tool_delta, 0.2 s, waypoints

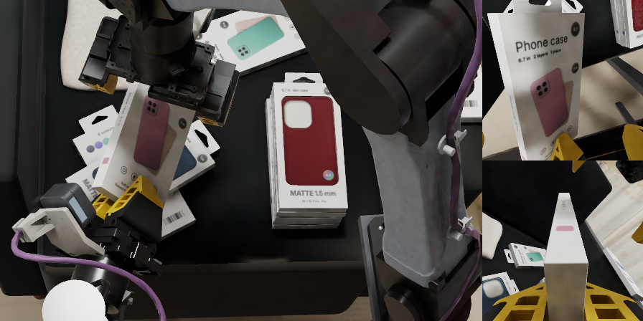R -16 1004 380, 28 0 96, 67 -71 -19, 15. L 7 933 454, 2 100 -1, 96 -2 -28, 92. Camera 1229, 9 92 38, 100 -10 0

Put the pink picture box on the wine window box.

R495497498500499499485 L500500501499500500501
